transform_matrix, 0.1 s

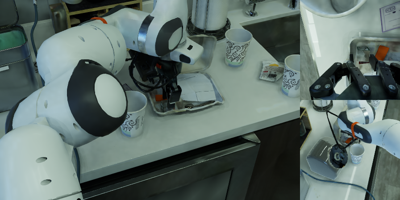R 636 -358 47, -5 -1 -100, 100 -2 -5, 42. Camera -193 -38 859, 70 -22 -68, -30 -95 0
matrix: 0.015 0.999 -0.046 0.636 1.000 -0.016 -0.007 -0.358 -0.008 -0.046 -0.999 0.047; gripper: 0.042

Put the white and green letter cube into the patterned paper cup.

matrix: 0.023 1.000 0.001 0.642 1.000 -0.023 0.004 -0.356 0.004 0.001 -1.000 0.034
